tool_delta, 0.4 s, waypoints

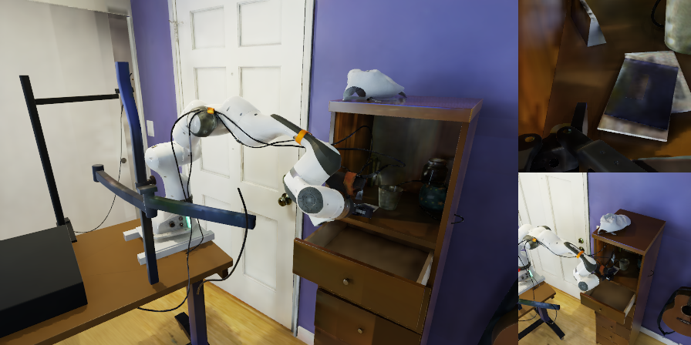R 332 443 944, 59 40 70, 76 1 -65, 85. Camera 77, 0 31 95, 100 0 0

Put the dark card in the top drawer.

R493504506499499499499
